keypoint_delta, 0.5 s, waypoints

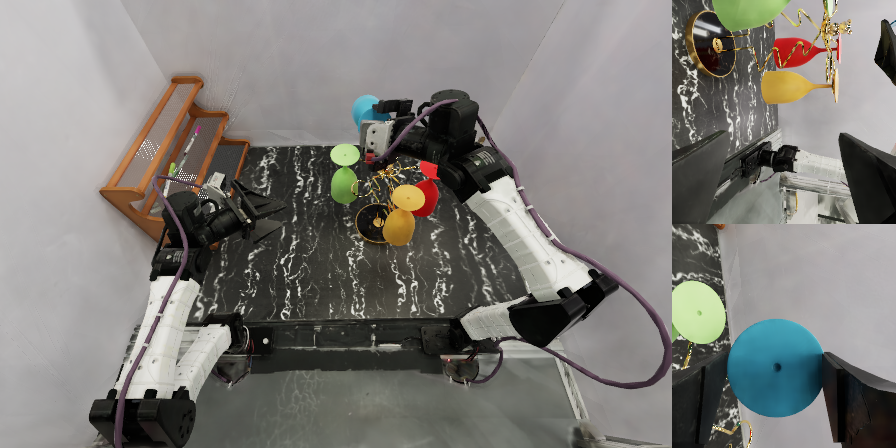R 68 423 498, -78 21 59, 13 -87 47, 75. L -153 553 361, 72 24 65, 32 -95 -1, 88. Camera 851, -2 86 51, 100 3 0

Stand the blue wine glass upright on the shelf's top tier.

R483521434480462483461478434 L500468506504463478541472485
